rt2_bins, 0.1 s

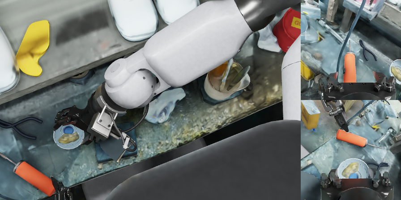R 280 154 85, -5 63 -78, 68 59 44, 72. L 172 254 77, 75 25 -61, 55 -76 36, 87. Camera 118 -4 1024, 18 -7 -98, -36 -93 0

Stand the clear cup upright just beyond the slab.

0 132 128 132 136 144 105 75 128 128 128 128 128 128 0
